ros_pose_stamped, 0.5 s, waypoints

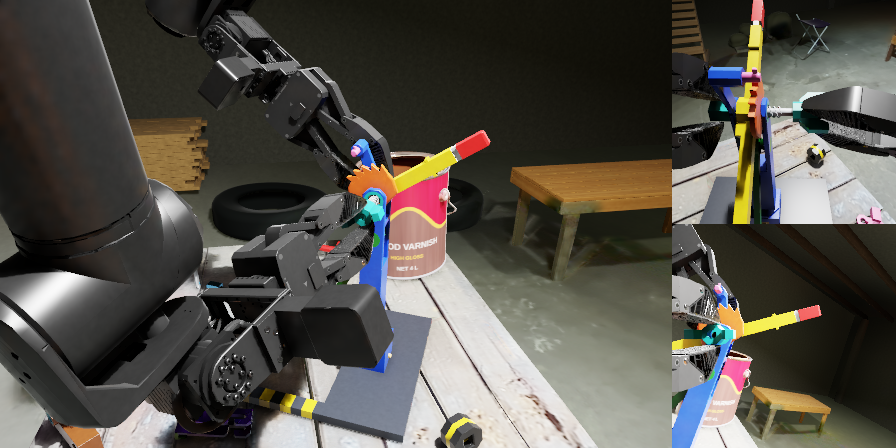R 537 -114 255, 67 74 9, 30 -16 -94, 20. L 579 -23 260, 64 -43 -64, -56 30 -77, 20. Camera 424 -588 467, 16 90 -41, 99 -17 0
right_pose: {position: {x: 0.5366, y: -0.1142, z: 0.2549}, orientation: {x: -0.663, y: 0.132, z: -0.375, w: 0.634}}
right_gripper: {position: 0.0200}
left_pose: {position: {x: 0.5794, y: -0.0235, z: 0.2600}, orientation: {x: -0.450, y: 0.785, z: -0.382, w: 0.188}}
left_gripper: {position: 0.0205}

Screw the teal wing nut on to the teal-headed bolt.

right_pose: {position: {x: 0.5396, y: -0.1090, z: 0.2543}, orientation: {x: -0.663, y: 0.132, z: -0.374, w: 0.635}}
right_gripper: {position: 0.0000}
left_pose: {position: {x: 0.5792, y: -0.0235, z: 0.2600}, orientation: {x: -0.450, y: 0.785, z: -0.382, w: 0.188}}
left_gripper: {position: 0.0000}
